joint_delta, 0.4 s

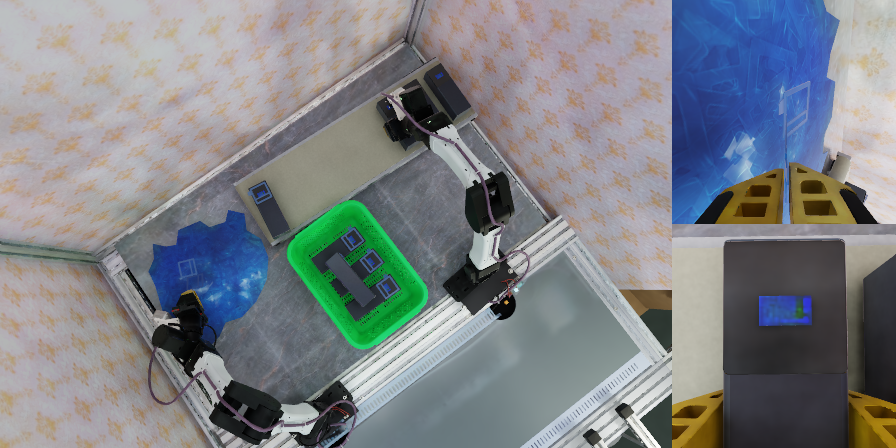R joints -14 116 90 -38 -2 -5, 474 -421 78, 43 -7 -90, -16 -99 1, 55. L joints 21 118 65 9 36 -61, 496 362 44, 73 -38 -57, 51 -25 82, 1. Camera 241 35 1424, 10 -9 -99, -66 -75 0

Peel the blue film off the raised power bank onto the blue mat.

R500500500500500500458 L500497501499506499499
